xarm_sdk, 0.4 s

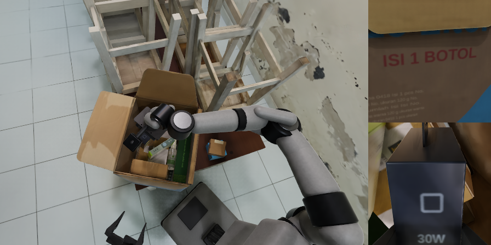R 555 -16 411, 11 10 -99, 98 14 12, 36. L 373 228 266, 36 -93 10, -93 -36 0, 89. Base. Camera 346 99 1068, 22 -32 -92, -69 -72 9
right.set_servo_cartesian([555.2, -16.1, 411.5, 173.1, -4.5, 98.9])
right.set_gripper_position(339)
left.set_servo_cartesian([372.5, 227.5, 265.9, 2.1, -84.1, 108.9])
left.set_gripper_position(841)
base.move(0.0, 0.0, 0.0)

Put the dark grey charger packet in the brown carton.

right.set_servo_cartesian([553.3, -15.5, 407.4, 173.2, -4.3, 99.0])
right.set_gripper_position(236)
left.set_servo_cartesian([372.7, 227.5, 265.9, 2.3, -84.1, 108.8])
